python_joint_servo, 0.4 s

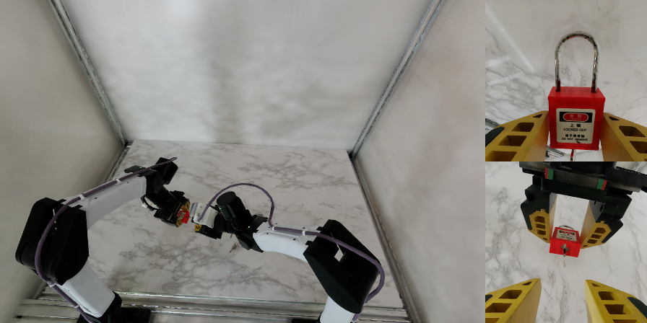R joints 51 101 55 14 -16 -31, 279 95 125, 32 79 -52, 93 -18 30, 36. L joints -15 98 69 -53 18 -89, 304 162 93, 4 -34 -94, 95 -29 14, 38. Camera -86 -49 825, 67 2 -74, 5 -100 2
right.servo_j([0.892, 1.767, 0.963, 0.240, -0.272, -0.540])
right.gripper.move(0.036)
left.servo_j([-0.256, 1.710, 1.202, -0.921, 0.307, -1.554])
left.gripper.move(0.038)

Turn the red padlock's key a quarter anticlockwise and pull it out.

right.servo_j([0.891, 1.769, 0.933, 0.308, -0.275, -0.537])
left.servo_j([-0.318, 1.692, 1.219, -0.932, 0.301, -1.615])
left.gripper.move(0.000)
